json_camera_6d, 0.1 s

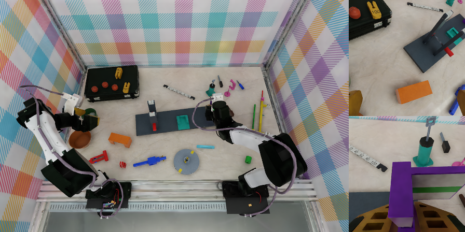R 185 -48 1002, -10 -49 86, 99 -13 4, 14. L -351 -1 836, 54 -16 83, 82 30 -48, 93. Camera 960, -1 -50 -87
{"right": {"position": [0.185, -0.048, 1.002], "rotation": [-0.089, -0.861, -0.500, 0.991, -0.127, 0.043], "gripper": 0.014}, "left": {"position": [-0.351, -0.001, 0.836], "rotation": [0.169, -0.941, -0.294, 0.824, 0.298, -0.482], "gripper": 0.093}}

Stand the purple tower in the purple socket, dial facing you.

{"right": {"position": [0.184, -0.047, 1.007], "rotation": [-0.086, -0.859, -0.505, 0.992, -0.123, 0.041], "gripper": 0.000}, "left": {"position": [-0.351, -0.001, 0.836], "rotation": [0.168, -0.940, -0.295, 0.823, 0.299, -0.483], "gripper": 0.093}}
